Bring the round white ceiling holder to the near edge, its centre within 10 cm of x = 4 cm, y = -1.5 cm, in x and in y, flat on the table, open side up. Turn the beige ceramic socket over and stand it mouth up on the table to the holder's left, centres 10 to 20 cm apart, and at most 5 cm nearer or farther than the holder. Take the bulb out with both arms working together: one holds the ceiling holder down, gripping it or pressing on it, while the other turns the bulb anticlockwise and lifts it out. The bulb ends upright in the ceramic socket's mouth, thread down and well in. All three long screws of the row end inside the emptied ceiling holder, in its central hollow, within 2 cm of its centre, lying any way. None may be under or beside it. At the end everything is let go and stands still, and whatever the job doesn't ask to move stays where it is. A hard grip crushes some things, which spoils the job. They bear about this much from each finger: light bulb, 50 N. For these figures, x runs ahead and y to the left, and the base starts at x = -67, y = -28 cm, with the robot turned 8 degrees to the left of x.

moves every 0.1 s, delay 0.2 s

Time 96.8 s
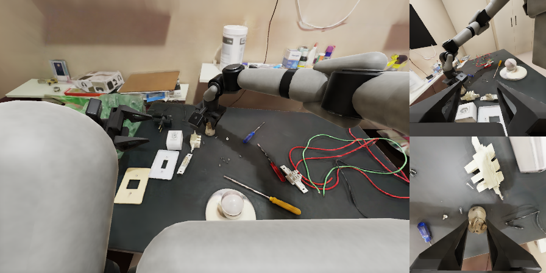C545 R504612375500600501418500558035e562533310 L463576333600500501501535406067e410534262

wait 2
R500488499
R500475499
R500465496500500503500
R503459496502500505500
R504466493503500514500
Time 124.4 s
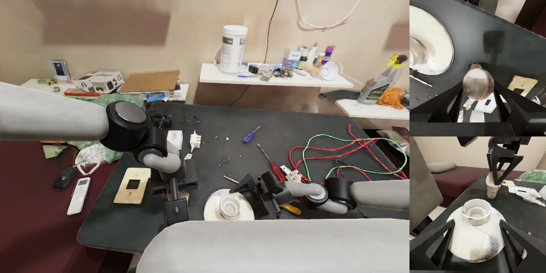C545 R520611295406526479478499598089e615539268 L480606301500600497402499480057e425500261

R503506498
R503506498 L499499500
R503506499 L499498500
R503506498 L500498501
R503506498 L500498500500500500524
R504506498 L500499500500500500524
R503506498 L501499500500500500518
R503506499
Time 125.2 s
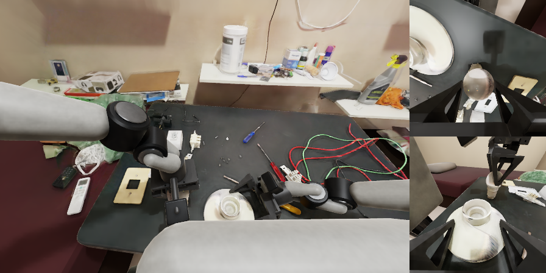C545 R520611295406526479478499598089e615539268 L481606301500600497402499480070e425500261

R503506498
R503506498
R503506498
R510495500 L500487500
R517483501 L500475500
R521469510501499497500 L493463505501499500500
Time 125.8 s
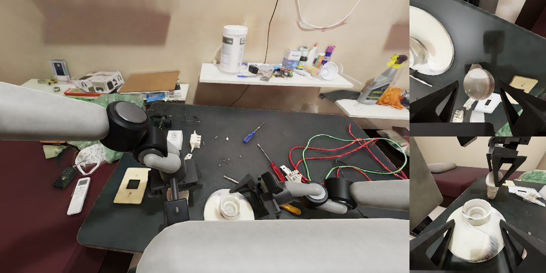C545 R520611295406526479478499598089e615538267 L481606301500600497402499480079e425500260

R520460517503497496500 L489457507502498500500
R508473529508493489494 L472468515502494500500
R498488540512490483494 L458481522502492500500
R487493543514487481487 L448489526501489500507
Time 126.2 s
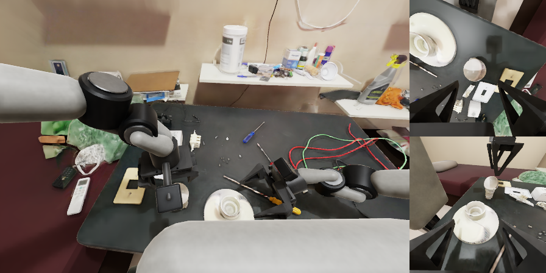C545 R526605303408533478476499597088e613532268 L475596306500600497402499478079e422500256

R483494542514486481489 L450490524501490500507
R484496544514487481487 L455492522501491500507
R485496545514487481491 L457493520500492500500
R486497544514487481487e481506534 L467494515500494499500
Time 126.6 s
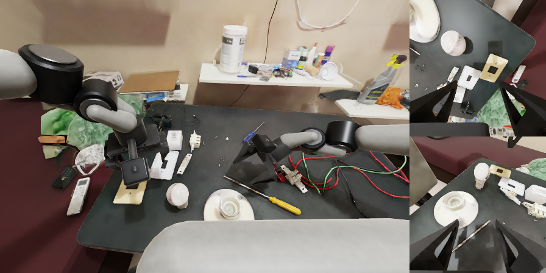C545 R522603320425560473460491591071e610529276 L456590316499600499406499466086e420500249

R485496544514486481491e478507535 L474496512500495499500
R484497542513487481488 L488499505
R485499542512487481493 L497500502
R483496543513486481488 L503500500
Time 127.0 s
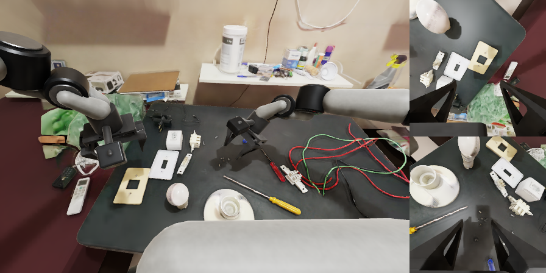C545 R517603339449583477442487580054e602531289 L443588321499600499409499458088e420501249

R483495546514487480492 L503500500
R483497542513487480488 L503500500
R484498541513487481493 L503500500
R486509534511489485491 L502500499
